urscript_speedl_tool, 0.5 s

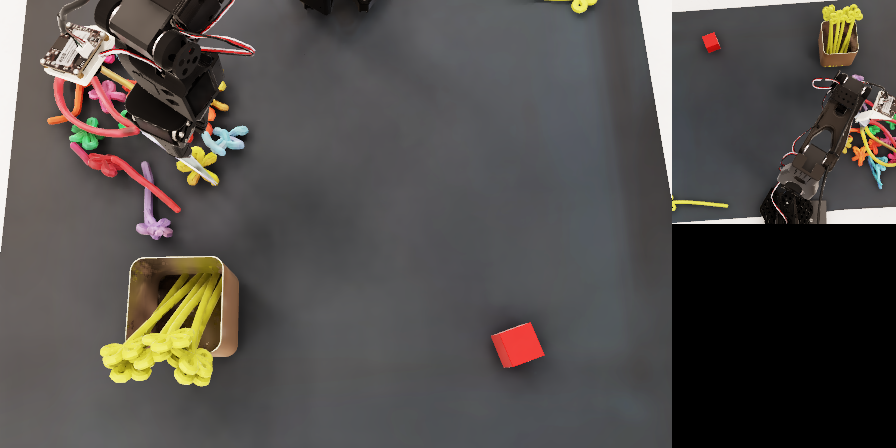R -126 493 197, -3 100 -3, 43 4 90, 18. Camera 561, 0 97 24, 100 0 0

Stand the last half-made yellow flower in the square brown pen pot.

speedl(in_tool([-0.097, 0.028, 0.002, 0.04, -0.01, -0.72]), a=5)
rq_move(217)
